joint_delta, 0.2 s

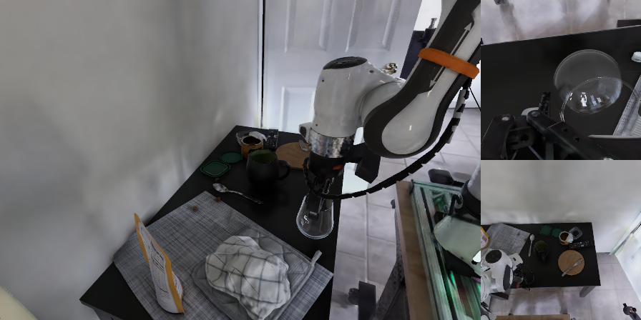R joints -4 -6 14 -167 3 162 14, 334 54 89, 0 0 -100, 11 99 0, 88. Camera 313 567 545, 34 -77 -54, -92 -38 -3

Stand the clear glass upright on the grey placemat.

R497508501500494509504500
